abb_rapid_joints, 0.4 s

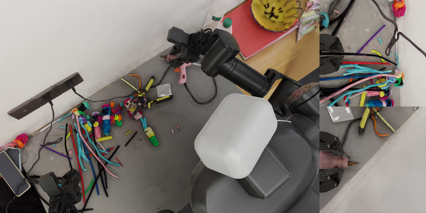R joints -12 -18 19 -110 28 72 56, 470 -171 34, 38 33 -87, 65 -76 0, 31. L joints 52 71 22 -112 69 27 -4, 352 406 38, 53 -27 -81, -30 -95 13, 4. Camera 139 155 1285, 16 -13 -98, -63 -78 0
T_ROB_R: MoveAbsJ [-12.0,-17.6,18.8,-109.9,27.9,71.9,56.1], vmax, fine, tool0;
T_ROB_R: g_MoveTo 31.2;
T_ROB_L: MoveAbsJ [51.8,71.2,21.7,-111.5,69.1,26.7,-4.1], vmax, fine, tool0;
T_ROB_L: g_MoveTo 3.7;

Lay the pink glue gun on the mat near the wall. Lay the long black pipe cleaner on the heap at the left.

T_ROB_R: MoveAbsJ [-11.2,-16.6,18.0,-107.5,27.4,69.2,54.5], vmax, fine, tool0;
T_ROB_R: g_MoveTo 0.0;
T_ROB_L: MoveAbsJ [47.6,72.5,14.9,-108.9,68.9,23.5,-3.8], vmax, fine, tool0;
T_ROB_L: g_MoveTo 0.0;
